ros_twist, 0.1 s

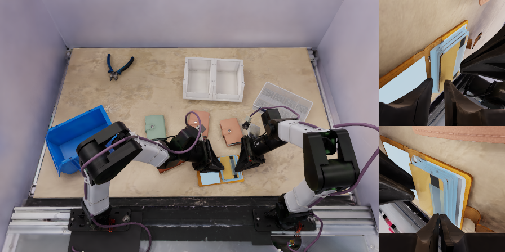R 177 -165 29, -10 66 -74, 7 -74 -67, 0. L 179 -96 23, 11 -79 -60, 10 -59 80, 15. Camera -162 10 959, 48 0 -88, 0 -100 0

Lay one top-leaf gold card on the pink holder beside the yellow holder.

right_twist: {linear: {x: 0.000, y: 0.000, z: 0.000}, angular: {x: 0.00, y: 0.00, z: 0.00}}
right_gripper: {position: 0.000}
left_twist: {linear: {x: 0.002, y: 0.002, z: 0.004}, angular: {x: 0.00, y: 0.00, z: 0.00}}
left_gripper: {position: 0.016}
